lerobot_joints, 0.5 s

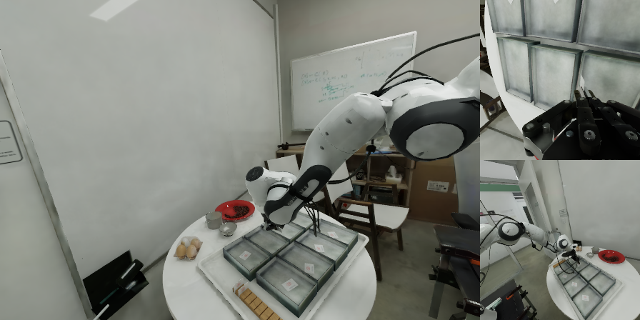R joints 15 68 -24 -75 -7 139 21, 718 -127 119, 0 -46 -89, 18 87 -46, 2. Camera 400 572 628, 55 -80 -24, -83 -55 -9
{"j1.pos": 14.8, "j2.pos": 67.7, "j3.pos": -24.5, "j4.pos": -75.2, "j5.pos": -7.2, "j6.pos": 138.6, "j7.pos": 20.7, "grip.pos": 2}

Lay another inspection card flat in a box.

{"j1.pos": 10.2, "j2.pos": 74.1, "j3.pos": -27.2, "j4.pos": -71.3, "j5.pos": -15.2, "j6.pos": 147.4, "j7.pos": 9.5, "grip.pos": 0}
